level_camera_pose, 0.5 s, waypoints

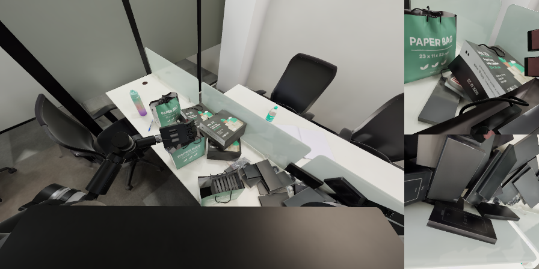R 659 612 -17, -64 76 -6, -10 -1 100, 102, tips -35 87 165, 25 195 216, 23 222 191, 22 241 160. L -130 702 513, 48 88 1, -46 26 -85, 73, tips -31 -95 160, 2 -183 189, -21 -194 156, -19 -212 127. Base. Camera 947, 0 81 59, 100 0 0
R665653246436576494490499600102t500500500i500500500m500500500r500500500 L468676378548588501454526415073t500500500i500500500m500500500r500500500 B500500500

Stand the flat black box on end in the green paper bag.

R665653246436576494491499600102r499500500 L467677378548588501454526415072
